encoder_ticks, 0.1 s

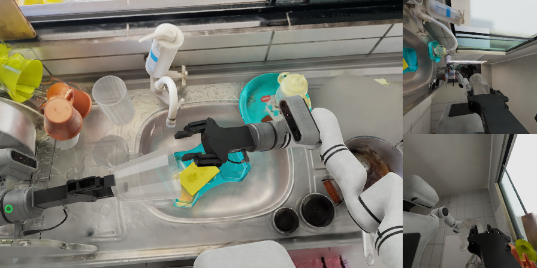R joints 48 114 -104 -31 -24 -98 69, 298 68 342, -19 87 46, 97 22 -2, 37. L joints -8 -69 110 58 12 106 -159, 243 196 325, 9 -99 14, 0 14 99, 59. Camera 107 58 928, 34 -3 -94, -8 -100 0
2591,3347,869,1700,1774,928,2833,37,1952,1266,3298,2707,2182,3252,244,59

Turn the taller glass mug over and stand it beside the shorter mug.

2592,3347,869,1700,1774,928,2833,38,1950,1263,3296,2705,2179,3255,244,44
